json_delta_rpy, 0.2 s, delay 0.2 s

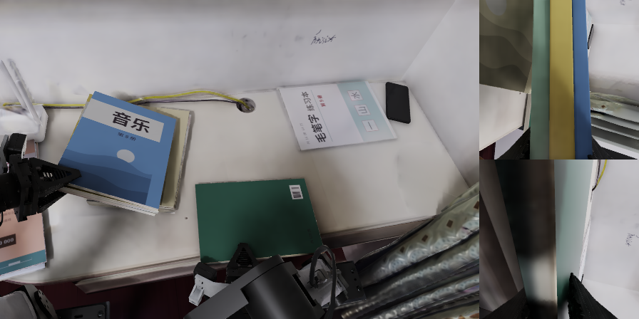R 96 -123 17, 94 -22 -28, 28 -3 96, 19. L 222 178 167, 33 -86 -39, 14 -36 92, 25. Camera -112 12 746, 50 -20 -85, -18 -98 12

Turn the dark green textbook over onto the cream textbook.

{"right": {"position": {"x": 0.1, "y": 0.0, "z": 0.4}, "rotation": {"roll": -0.4, "pitch": 0.0, "yaw": 0.1}, "grip": 0.00}, "left": {"position": {"x": 3.5, "y": -2.6, "z": 26.0}, "rotation": {"roll": 0.1, "pitch": 0.6, "yaw": 1.2}, "grip": 0.00}}
